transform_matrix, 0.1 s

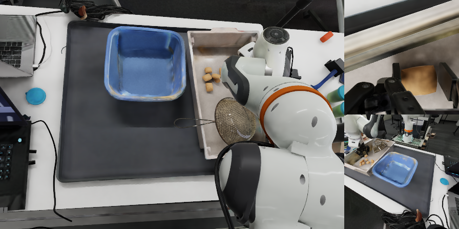R 618 -264 26, -8 -27 -96, -96 28 0, 43. Camera 299 200 855, 23 -16 -96, -3 -99 16
matrix: -0.263 -0.961 -0.081 0.618 -0.922 0.276 -0.272 -0.264 0.284 0.003 -0.959 0.026; gripper: 0.043

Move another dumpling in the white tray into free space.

matrix: -0.271 -0.960 -0.074 0.619 -0.926 0.281 -0.251 -0.258 0.261 0.001 -0.965 0.065; gripper: 0.042
